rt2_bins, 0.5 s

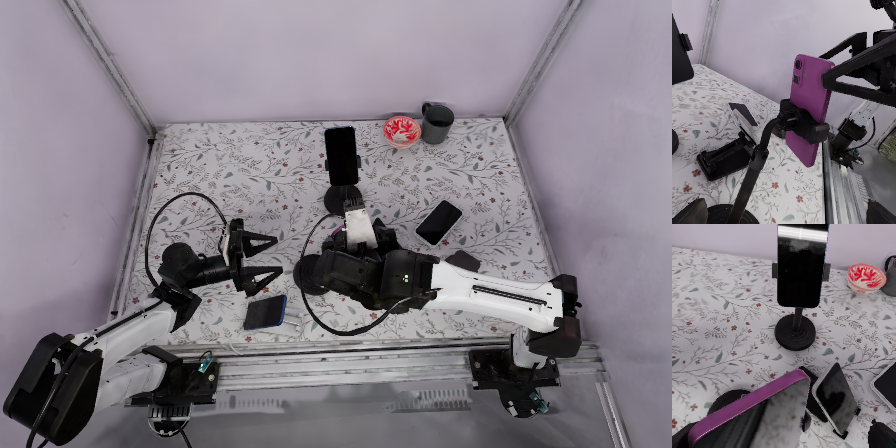R 222 -23 279, 82 11 -57, 16 -99 4, 94. L 216 144 213, 21 -98 -1, -90 -19 39, 94. Camera -107 32 971, 46 -3 -89, -4 -100 1

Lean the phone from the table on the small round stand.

0 161 85 107 125 165 97 1 128 128 128 128 128 128 0
